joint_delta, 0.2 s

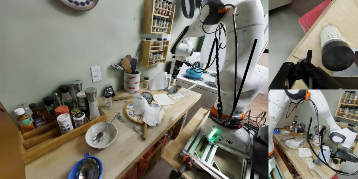R joints -22 21 -20 -116 25 137 -96, 474 -381 96, 13 8 -99, -59 81 -1, 76. Camera 21 644 473, 62 -63 -46, -70 -72 4

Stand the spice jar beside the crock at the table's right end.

R511441481498456443543499
